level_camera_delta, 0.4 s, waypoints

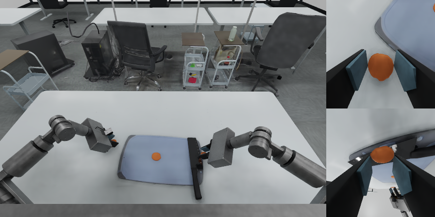R 188 670 345, -48 85 20, -38 0 -93, 33. L -252 671 413, 41 87 27, 55 0 -84, 43. Base. Camera 729, 0 73 69, 100 0 0

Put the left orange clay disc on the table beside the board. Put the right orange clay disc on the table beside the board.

R518500500500500500497 L484502506500493500498 B500500500
